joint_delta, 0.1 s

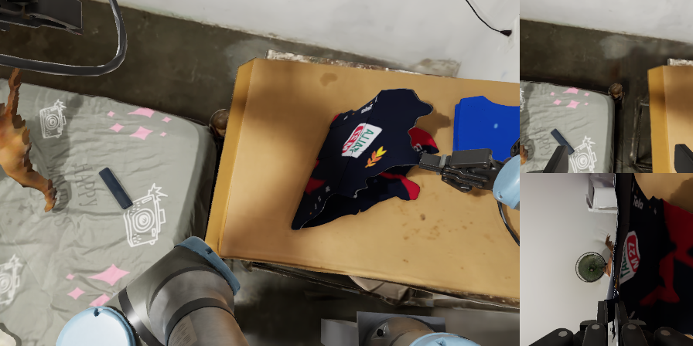R joints -115 -98 -138 -75 166 -42, 337 -256 152, 28 94 -20, -6 -19 -98, 9. L joints -46 -53 -110 -86 72 41, 373 292 424, 48 -1 -88, -2 -100 0, 88. Camera 77 0 762, 34 6 -94, 7 -100 -4

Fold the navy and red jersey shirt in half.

R500500500501500500496
